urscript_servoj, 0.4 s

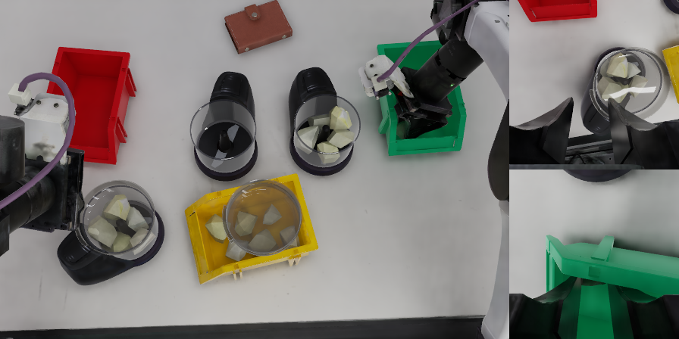R joints 2 138 113 -83 -30 -101, 396 -237 26, -27 48 -83, 96 20 -20, 30. L joints -11 55 52 -49 0 -1, 230 263 172, 57 -10 -81, -18 -98 0, 40. Camera -1 13 868, 36 0 -93, -1 -100 0
servoj([0.0319, 2.4004, 1.9724, -1.4530, -0.5166, -1.7689]) # right
rq_move(165) # right
servoj([-0.1964, 0.9623, 0.9119, -0.8634, 0.0007, -0.0133]) # left
rq_move(136) # left

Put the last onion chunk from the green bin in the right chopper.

servoj([0.0191, 2.3521, 2.0005, -1.4659, -0.5184, -1.7662]) # right
rq_move(179) # right
